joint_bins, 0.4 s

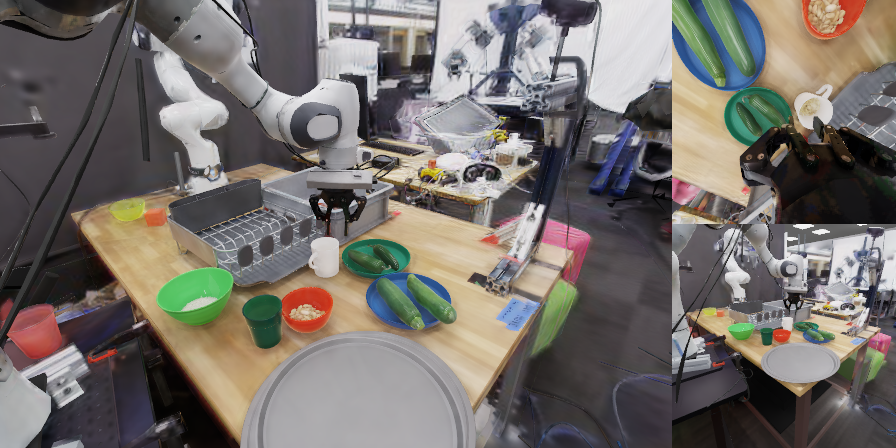R joints 16 37 -10 -98 11 132 -50, 658 90 119, -4 3 -100, -76 65 5, 39. Camera 235 -518 497, 51 74 -44, 81 -59 -5

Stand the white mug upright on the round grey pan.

127 132 129 128 129 135 127 114
